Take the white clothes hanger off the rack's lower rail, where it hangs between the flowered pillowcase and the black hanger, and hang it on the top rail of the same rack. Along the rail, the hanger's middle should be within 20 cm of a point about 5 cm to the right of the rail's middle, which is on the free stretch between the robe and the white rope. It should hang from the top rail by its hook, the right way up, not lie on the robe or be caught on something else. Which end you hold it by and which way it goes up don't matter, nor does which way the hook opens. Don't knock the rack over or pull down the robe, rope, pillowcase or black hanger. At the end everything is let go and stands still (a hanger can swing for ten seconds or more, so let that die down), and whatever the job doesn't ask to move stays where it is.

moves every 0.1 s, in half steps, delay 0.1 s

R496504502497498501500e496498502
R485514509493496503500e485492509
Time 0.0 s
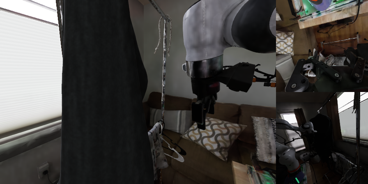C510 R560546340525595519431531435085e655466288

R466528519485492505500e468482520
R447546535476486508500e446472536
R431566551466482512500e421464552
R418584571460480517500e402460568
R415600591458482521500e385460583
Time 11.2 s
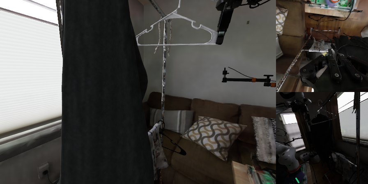C510 R577473364488599506452500412008e660466294

R414402552505508508493
R438432541502508504493
R461454527500508500493
R480472513498508499493
R492478505498508499493
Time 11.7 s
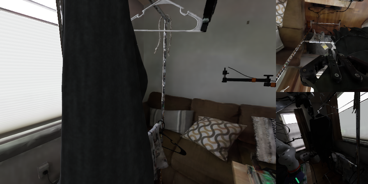C510 R566461370483598510452500412008e650461301

R496482502498508499493
R497484501498508499493
R496488502498506499493
R495494504
R497498505
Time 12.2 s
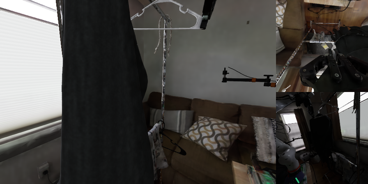C510 R565458370483598509450500414008e648460302

R500500504
R502502504
R504500500
R504500500
R504500500
R504502500
R503502499
R503502499
hold
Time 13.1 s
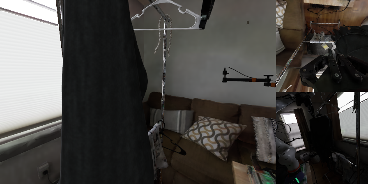C510 R564458371483598509449499414008e647460304

hold
R503502499
R503502499
R503504499
R502504501
R502504501
R502504501
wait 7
R473496516
R449490531499500497493
R424486544499500494493
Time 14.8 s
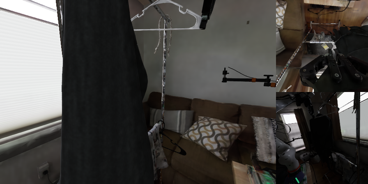C510 R564459371484598509449499414008e646460304

R412480552499500494493
R412478552497500493493
R429490544495500492493
R446502532494502491493
R463508521494502491493
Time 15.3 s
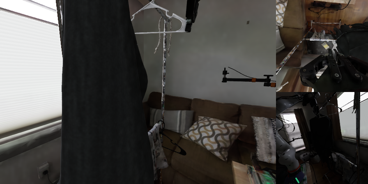C510 R552459378487599508450501414008e636458311

R475502513497502493493
R488502504
R498500499498502496493
R502504497
R505508496
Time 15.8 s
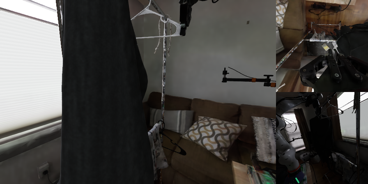C510 R549462380490599507450501413008e631457314

R508514495496502495493
R509518494496502495493
R509514494
R508508495
R507504497
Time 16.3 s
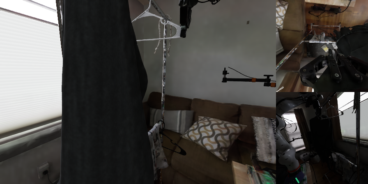C510 R549464380492600505450500413008e631457314

R507502497
R505502496
R505500496
R504500498
hold
hold
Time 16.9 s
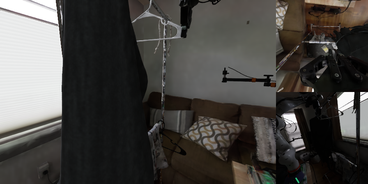C510 R550464380492600505450500413008e632457314

hold
hold
R502502501500502500527
R502502501500502500527
R502502501500502500526
R500500500500500500517
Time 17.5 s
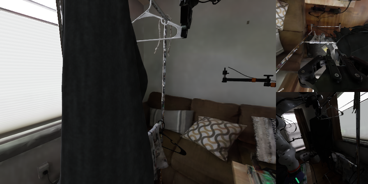C510 R550464380493600505449500414022e632457314

R498500499500500500508
hold
hold
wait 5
R515488491500500500540
R531476482500500500540
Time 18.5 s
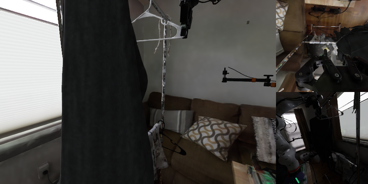C510 R550464379493600505449500414036e632458314

R553458470500500500540
R565444461502500501539
R572436458502500501530
R572436458502498501521
R561444468502498501512
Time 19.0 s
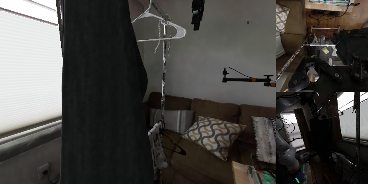C510 R560457373493600505448500414078e636458311

R550452475
R528468490
R513480501
R502488508
R497492512
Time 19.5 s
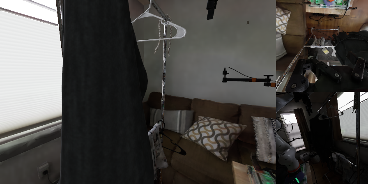C510 R569451367492600505448500415085e639458308

R497492512
R497492512
R497492512
R499494509
R500496507
R501498503
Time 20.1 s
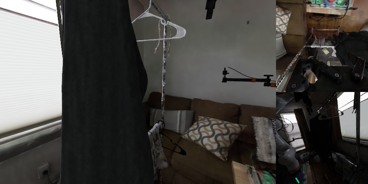C510 R568450368493600505449501414085e637458310

hold
hold
hold
hold
hold
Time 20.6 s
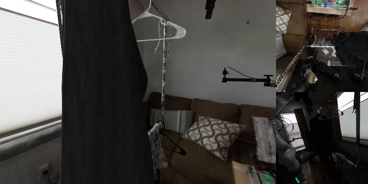C510 R568450369493600505449501414085e637458310

hold
hold
hold
hold
hold
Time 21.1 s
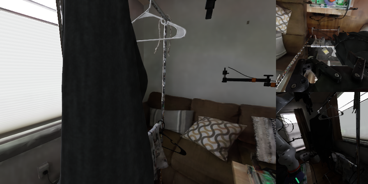C510 R568450369493600505449501414085e637458310

hold
hold
hold
hold
hold
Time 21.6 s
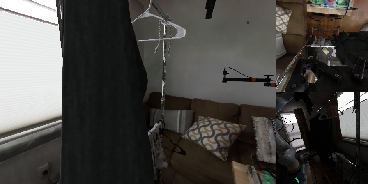C510 R568450369493600505449501414085e637458310

done
